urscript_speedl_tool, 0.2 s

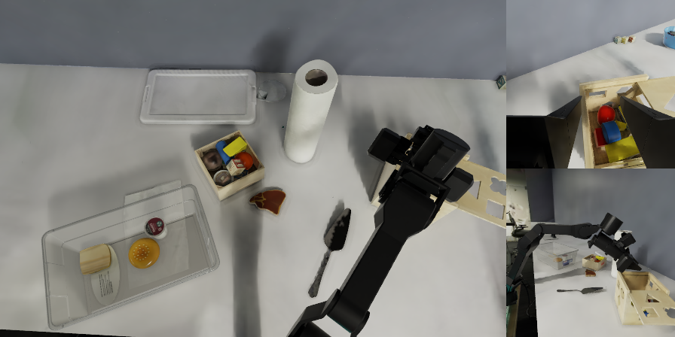R 351 597 341, 48 52 70, 81 3 -58, 46. Camera 779, 0 89 45, 100 0 0

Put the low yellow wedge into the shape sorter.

speedl(in_tool([-0.087, -0.243, -0.117, 0.08, -0.24, 0.20]), a=5)
rq_move(119)
